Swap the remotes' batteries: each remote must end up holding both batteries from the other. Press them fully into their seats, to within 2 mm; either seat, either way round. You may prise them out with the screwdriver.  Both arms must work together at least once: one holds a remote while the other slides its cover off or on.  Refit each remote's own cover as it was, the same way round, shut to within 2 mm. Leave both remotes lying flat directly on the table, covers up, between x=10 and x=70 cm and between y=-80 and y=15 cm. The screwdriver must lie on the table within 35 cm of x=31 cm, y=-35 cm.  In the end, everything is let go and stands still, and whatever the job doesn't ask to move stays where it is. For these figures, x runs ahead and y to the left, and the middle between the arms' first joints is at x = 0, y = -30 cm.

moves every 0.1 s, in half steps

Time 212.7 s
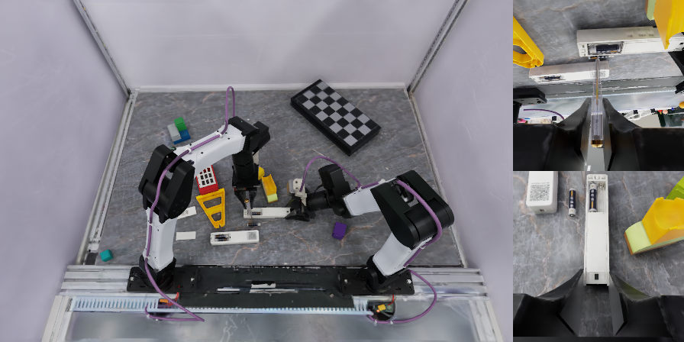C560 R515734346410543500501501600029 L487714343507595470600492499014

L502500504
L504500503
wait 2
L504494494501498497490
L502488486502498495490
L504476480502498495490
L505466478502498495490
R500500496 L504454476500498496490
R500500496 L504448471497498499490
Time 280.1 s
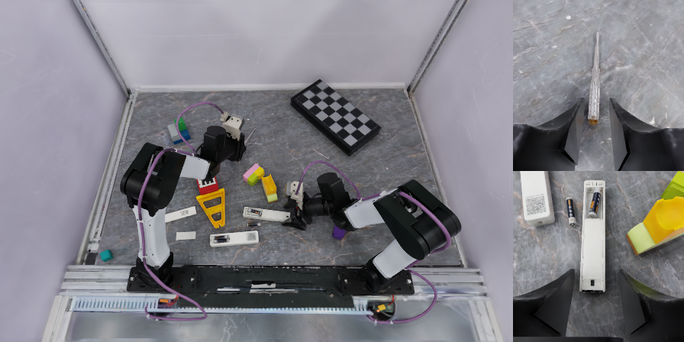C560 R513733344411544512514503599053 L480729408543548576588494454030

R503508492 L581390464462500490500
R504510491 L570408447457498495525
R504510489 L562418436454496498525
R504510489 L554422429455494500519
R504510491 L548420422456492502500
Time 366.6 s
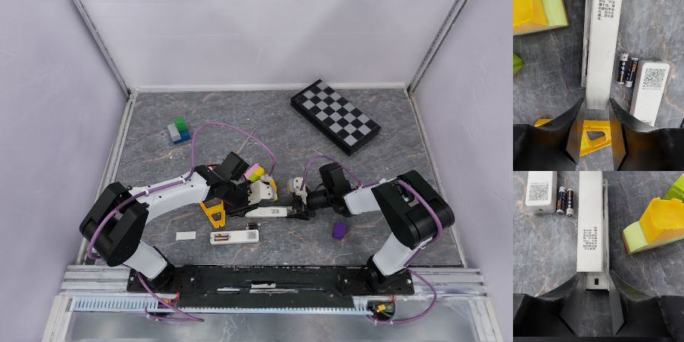C560 R515734347410543500501501600029 L483726346548588505509501400029

R496500496500498500514 L512504510499500489490
R496502496498498501511 L505500506500500487490
R496500496500498500509 L500496504498500483490
R487492497 L487496502500500487490
R488492499 L487500500501500488490
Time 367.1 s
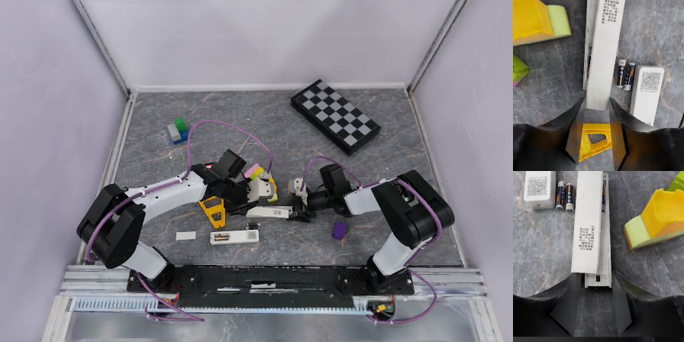C560 R516735346411545501502502600038 L485722347555583505508501400029

R488492499 L487510496
R488492499 L481526485495500503490
R488492499 L455554464482498518490
R488492499 L442566460479496526490
R488492499 L442572460479494530490
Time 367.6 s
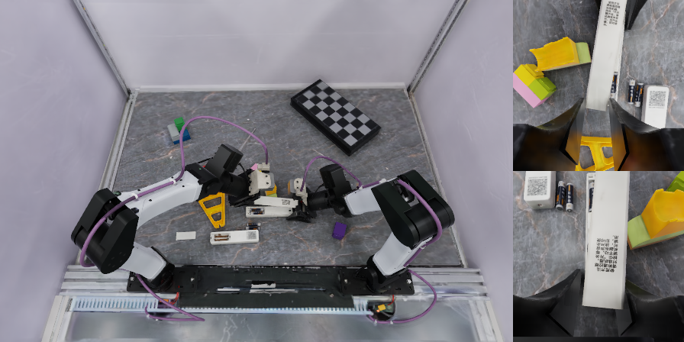C560 R516735346411545501502502600038 L491717352567574511507508401029

R488492499 L446574460478496531490
R488494499 L453570463478496531490
R488492499 L457568468479496530490
R488492499 L457564468479494530490
R488492499 L455558469480494528490
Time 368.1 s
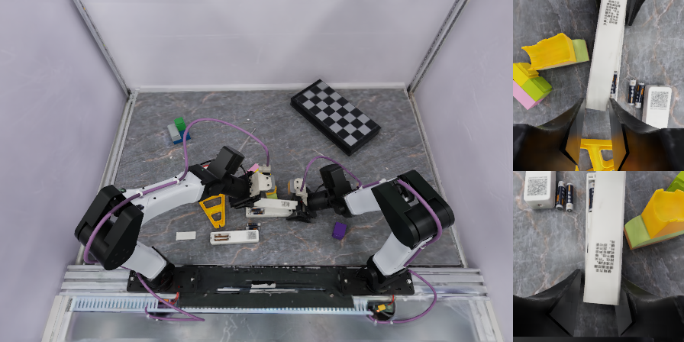C560 R516735346411545501502502600038 L491720351566575510507507400029

R488492499 L454552470482494527490
R488494499 L454552470482496527490
R488492499 L454552470482496527490
R488492499 L454552470482496527490
R488492499 L454548470482496527490
R488492499 L455542469485496523490
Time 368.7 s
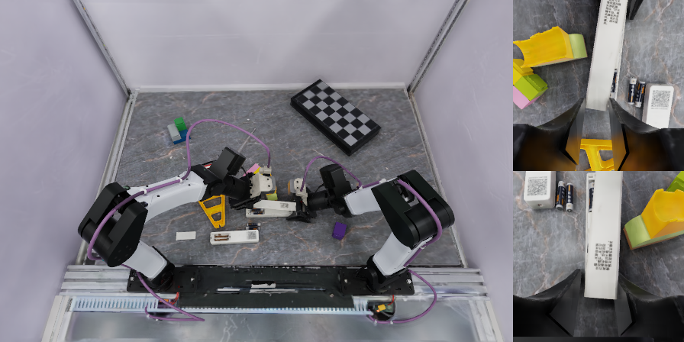C560 R516735346411545501502502600038 L489723351562578509508505400029

R488492499 L461532470486498521490
R488492499 L471522472489498514490
R488492499 L482510478490500507490
R488492499 L492504484493502504490
R488492499 L496502487494502501490
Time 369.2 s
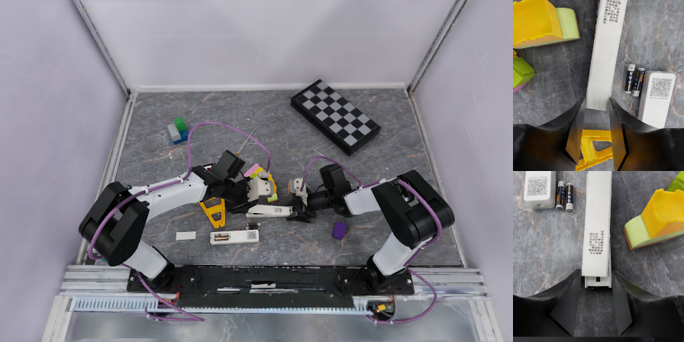C560 R516735346411545501502502600038 L485726349556583507509502400029

R488492499 L499500489
R488492499 L501498493
R488492499 L503498496
R488492499 L503498496
R488492499 L503498496
R488492499 L504498496
R488492499 L504498496
R488492499 L504498496
R488492499 L503498496
R488492499 L503498496
R488492499 L504496498
R488492499 L504496498
R488494499 L504496500
R488494499 L504496498
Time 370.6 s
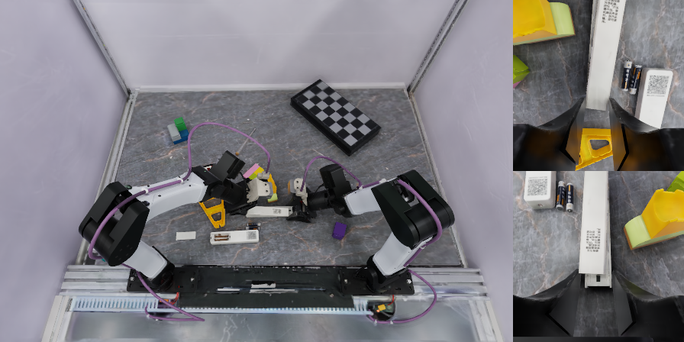C560 R516735346411545501502502600039 L485726348555583505509501400029

R488492499501498502511 L504500498499506503490
R488492499501498502511 L502504499500510504490
R489492501502498504509 L503508501500514509490
R491492504 L503510510504516513490
R490492507 L503514510504518516490
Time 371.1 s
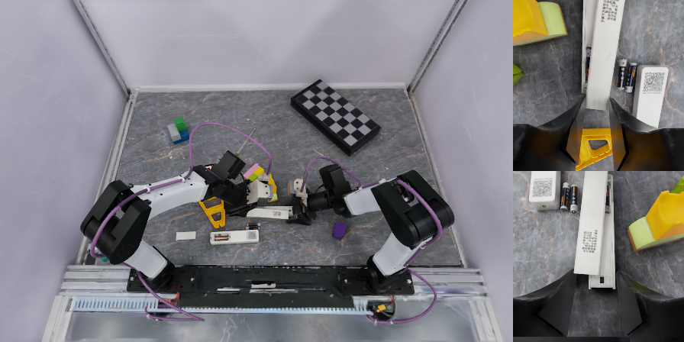C560 R515735345410544499500503600050 L485727346554584501504498400029

R490492507 L503514510504520518490
R490492507 L502510508505516515490
R490492507 L502506508506512513490
R490492507 L500504509507508510490
R490492507 L500504509506506508490
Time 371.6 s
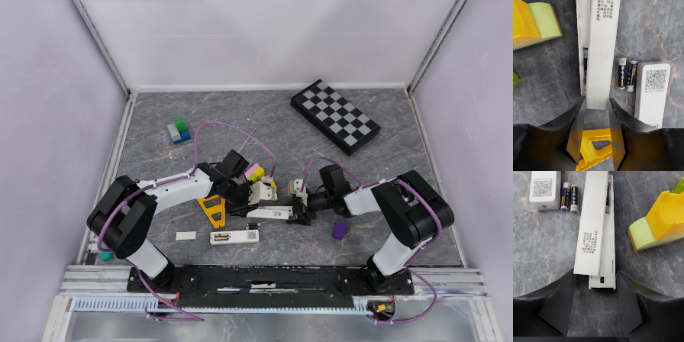C560 R515735345410544499500503600050 L485728347551586497499498400028

R490492507 L501502511506506508490
R490492507 L502504508505504506490
R490492507 L499504507504502507514
R490492507 L498502505502500504513
R490492507 L499500507503498501511
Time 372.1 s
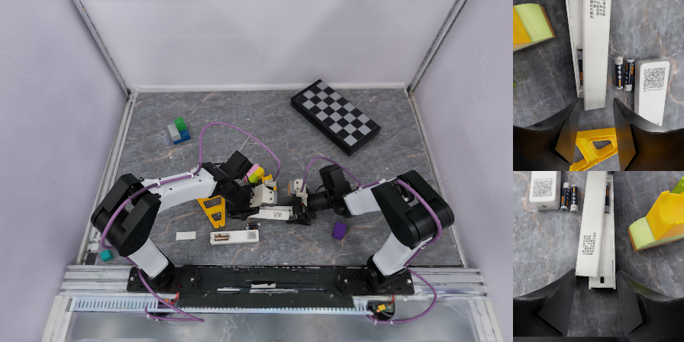C560 R515735345410544499500503600050 L485729345547588495494497400040

R490492507 L501494515505496497500
R490492507 L503492519505494497500
R490492507 L504492518505496497500
R490492507 L505492515505496497500
R490492507 L505494511504496496500
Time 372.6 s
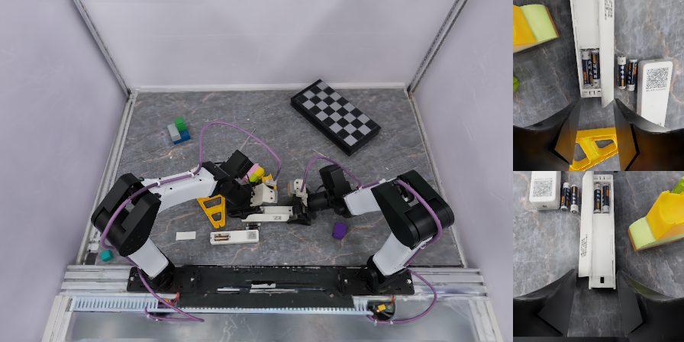C560 R515735345410544499500503600050 L485729347547588497494499400040

R490492507 L498500505
R490492507 L495506503
R490492507 L488510499
R490492507 L486514494
R490492507 L485514487
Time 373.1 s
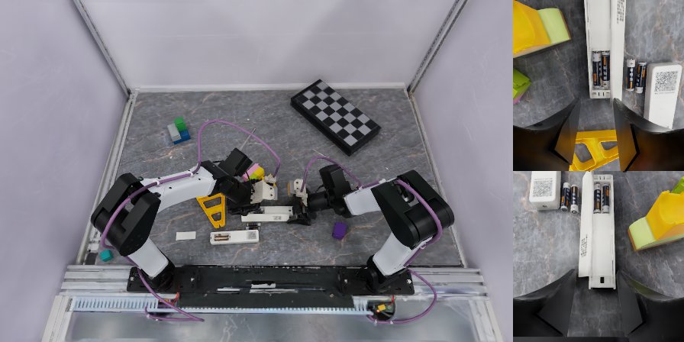C560 R515735345410544499500503600050 L486728349549587500496502400040

R490492507 L485516483
R490492507 L485514483495502503500
R490492507 L487512484
R490492507 L487512484
R490492507 L487512484495502503500
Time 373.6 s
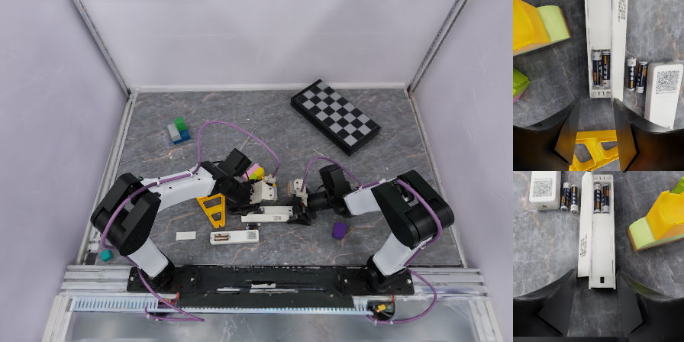C560 R515735345410544499500503600050 L485729349549587500496502400040

R490492507 L487512484
R490492507 L490510485
R490492507 L490508485
R490492507 L491508487496500504500
R490492507 L491508487496500504500
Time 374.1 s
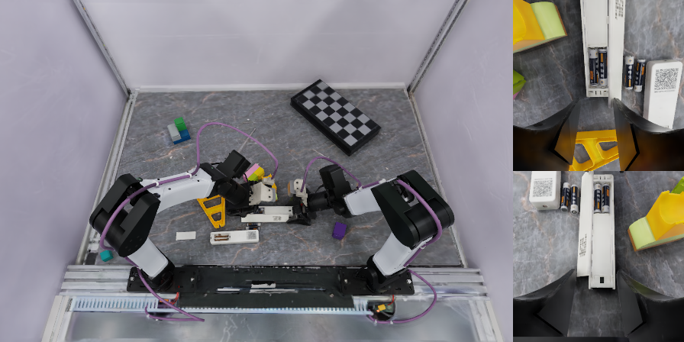C560 R515735345410544499500503600050 L484730348549587499496501400040

R490492507 L493506490
R490492507 L504496503
R490492507 L509494509
R490492507 L509492509
R490492507 L507492510
R490492507 L507494510
R490492507 L507494510
R490492507 L506494508
R490492507 L506494508
R490492507 L506494508
R501490506 L504480509
R511488504 L500468509
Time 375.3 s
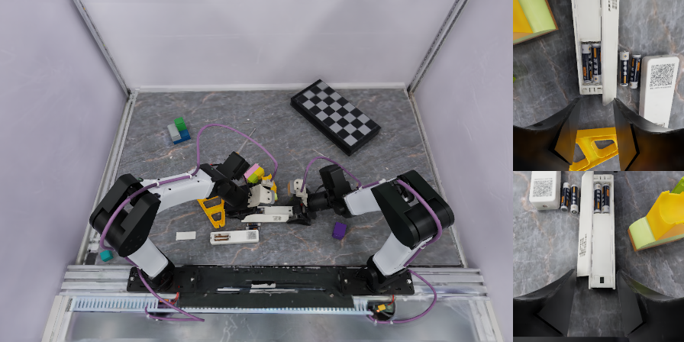C560 R515735345410544499500503600050 L484730347548588498496500400040

R520486504 L498464501502498504500
R527484500 L492468488500498509500
R523484502 L490478485498498510500
R512484505 L489492479496496515500
R502484508 L491502473496494518500
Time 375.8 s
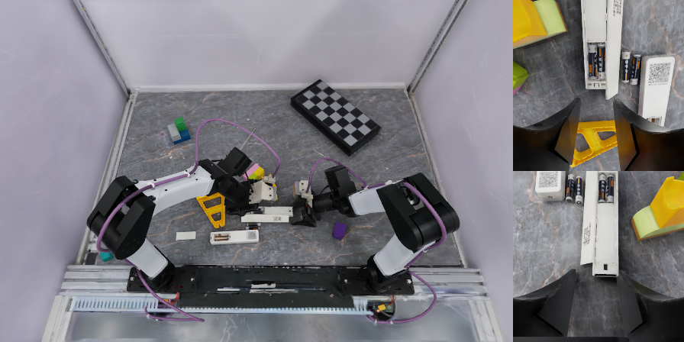C560 R519735344410544498500504600050 L484726348546589500496502400040

R499484512 L493506472496494520500
R499484512 L493508472497492521500
R499484512 L492508479498492519500
R499486512 L491508487496494515500
R496486513506502504500 L488508490496494511500
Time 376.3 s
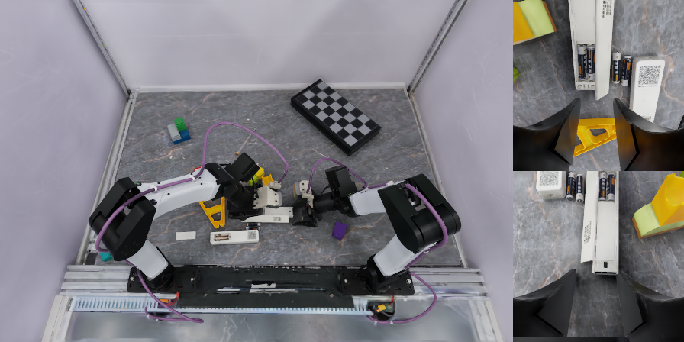C560 R520735343411545498500504600050 L485725345539592501498502400040

R493488517506500504494 L487510493496496509500
R489490523506500504494 L489510492495496507500
R491490522506500504495 L490510489495498507500
R488490521506500504500 L491510491495498507500
R490490521506500504500 L495506494
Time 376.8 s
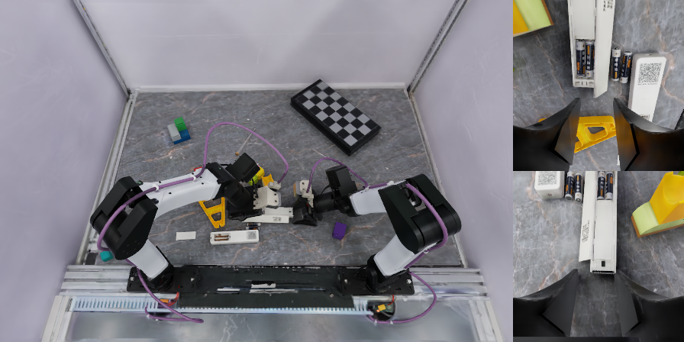C560 R520735344411545499501504600045 L483726344537593501499501400040

R488490521506500504500 L498502496
R489490519506500504500
R488490521507500505500
R489490519506498504500
R490492516506498504500
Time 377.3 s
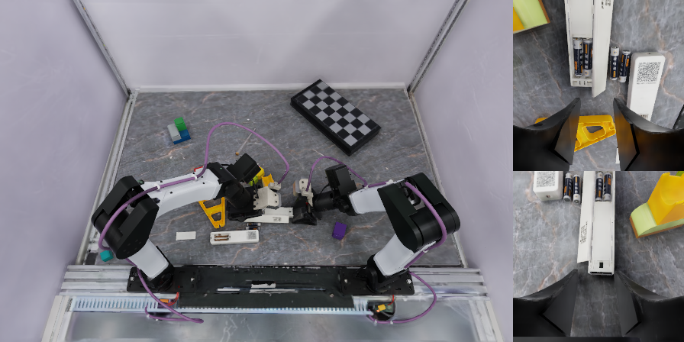C560 R520735345411545499501506600045 L483727344535594500500500400040

R493492513508498503500
R495492507508498503500
R495492507506498504500
R495492507506498504500
R495492507506498504500
R495492507506498504500
R496492504506498504500
